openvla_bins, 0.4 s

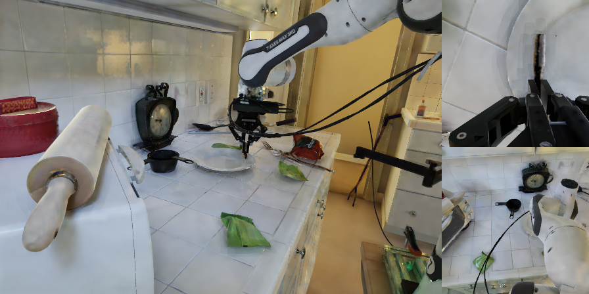R 83 6 988, -7 95 31, -100 -7 -2, 9. Camera 360, 6 -95 -31

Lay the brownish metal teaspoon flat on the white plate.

92 134 116 128 128 128 0
